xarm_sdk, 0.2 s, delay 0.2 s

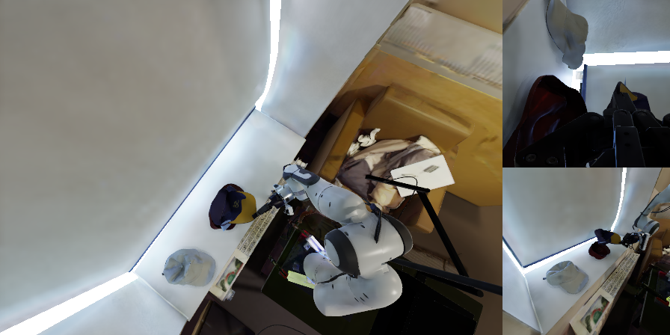R 436 -46 144, 38 92 -7, 10 3 99, 1. Camera 465 -61 1112, 13 -20 -97, -84 -54 0
arm.set_servo_cartesian([435.6, -45.8, 144.5, 93.8, -4.9, 157.4])
arm.set_gripper_position(5)

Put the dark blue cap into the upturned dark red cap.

arm.set_servo_cartesian([436.2, -37.7, 135.0, 96.2, -3.7, 159.4])
arm.set_gripper_position(1)
